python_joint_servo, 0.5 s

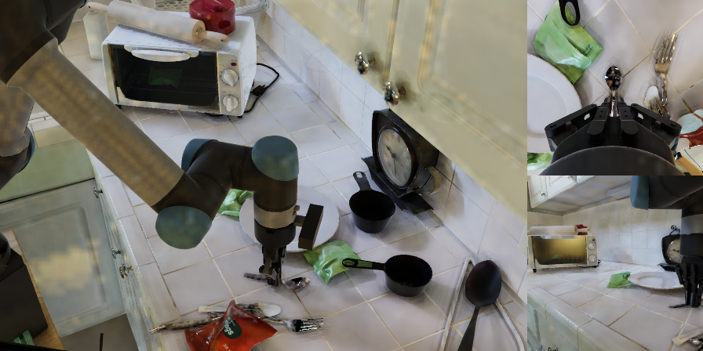R joints -248 -60 106 -135 -90 -1, 344 -489 21, 0 0 -100, -92 -39 0, 10. Camera -287 -983 903, 60 50 -62, 63 -78 -1
arm.servo_j([-4.324, -1.056, 1.851, -2.365, -1.573, -0.016])
arm.gripper.move(0.010)

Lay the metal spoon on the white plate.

arm.servo_j([-4.325, -1.103, 1.832, -2.298, -1.573, -0.017])
arm.gripper.move(0.000)
